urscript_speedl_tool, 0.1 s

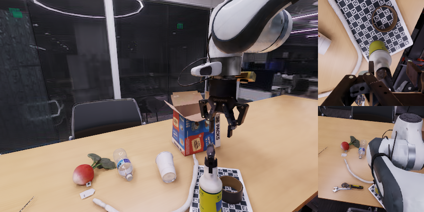R 186 219 435, 3 100 -5, 70 -6 -71, 55. Camera 501, -1 29 96, 100 2 0

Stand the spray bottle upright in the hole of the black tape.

speedl(in_tool([-0.067, 0.004, 0.005, -0.01, 0.05, -0.21]), a=5)
rq_move(77)
